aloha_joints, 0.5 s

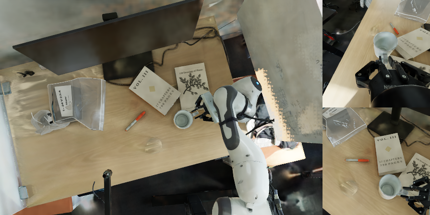R joints -13 65 1 -59 34 98 45, 681 4 102, -23 63 -74, 94 33 -2, 31. Camera 617 168 1408, 9 0 -100, -11 -99 -1
[-0.223, 1.141, 0.023, -1.022, 0.594, 1.711, 0.787, 0.35]

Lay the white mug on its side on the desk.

[-0.202, 1.121, 0.025, -1.105, 0.604, 1.799, 0.761, 0.36]
